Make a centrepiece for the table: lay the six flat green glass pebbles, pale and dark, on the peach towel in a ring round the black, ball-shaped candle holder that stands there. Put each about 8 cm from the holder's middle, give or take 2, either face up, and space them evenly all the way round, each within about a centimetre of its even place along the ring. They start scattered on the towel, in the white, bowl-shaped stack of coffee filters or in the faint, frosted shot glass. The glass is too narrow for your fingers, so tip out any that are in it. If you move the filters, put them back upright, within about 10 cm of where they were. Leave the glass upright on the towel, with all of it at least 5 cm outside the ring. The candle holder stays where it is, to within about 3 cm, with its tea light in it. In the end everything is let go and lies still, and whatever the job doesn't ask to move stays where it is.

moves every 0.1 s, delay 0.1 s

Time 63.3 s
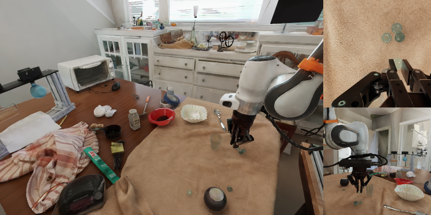C531 R571620365498600501518501402017e631465325

R511498497500501497490
R508498498
R504498498
R501498499
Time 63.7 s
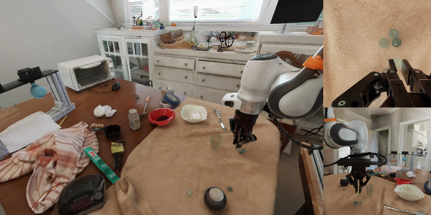C531 R574620364500600500517500401017e633465325

R499498499
hold
R498500499
hold
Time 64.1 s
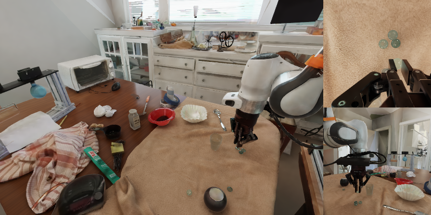C531 R574619364500600501517501401017e634465324

hold
hold
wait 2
R495501496500503500490
R490501492500506500490
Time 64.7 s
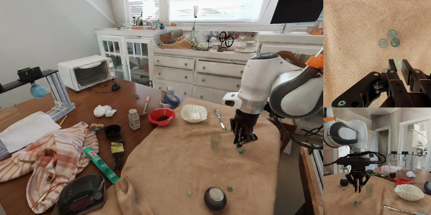C531 R574619364500600501516501401017e634465324

R480501485500512500490
R471501480500516500490
R464501476499520500490
R459502474499522500490
